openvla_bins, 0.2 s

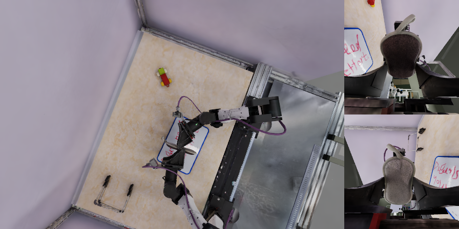R 31 147 920, -83 56 -3, -2 4 100, 83. L 46 173 918, 12 -99 5, -1 -5 -100, 82. Camera 1126, 0 -4 -100

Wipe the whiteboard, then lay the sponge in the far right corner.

128 128 129 128 128 128 223 127 128 126 128 128 128 255
